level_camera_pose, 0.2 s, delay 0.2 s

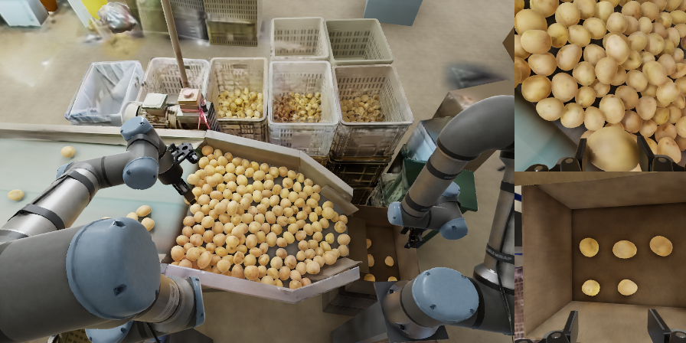R 564 1157 440, -13 97 -20, 12 21 97, 64. L -250 847 475, 25 96 -13, 62 -26 -74, 49. Camera 950, -2 83 56, 100 3 0
R641789360487597480512521597064 L438712369525596487562474426049

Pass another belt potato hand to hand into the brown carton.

R626748361464593489510516598065 L471717371553583483572445457009
